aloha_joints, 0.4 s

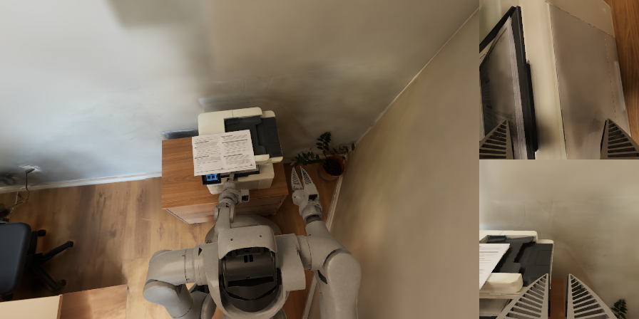R joints -127 3 9 -163 5 -17 6, 340 -259 423, 93 0 -37, 1 -100 1, 22. L joints 84 -5 24 -116 106 9 -41, 415 27 166, 69 -12 -71, -71 10 -70, 119. Camera -5 8 1465, 38 -2 -93, -10 -100 -2
[1.458, -0.090, 0.426, -2.021, 1.844, 0.164, -0.722, 0.99, -2.225, 0.061, 0.150, -2.849, 0.084, -0.303, 0.105, 0.18]

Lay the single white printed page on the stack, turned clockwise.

[1.454, -0.068, 0.437, -2.016, 1.822, 0.184, -0.721, 1.00, -2.225, 0.061, 0.150, -2.849, 0.084, -0.303, 0.105, 0.20]
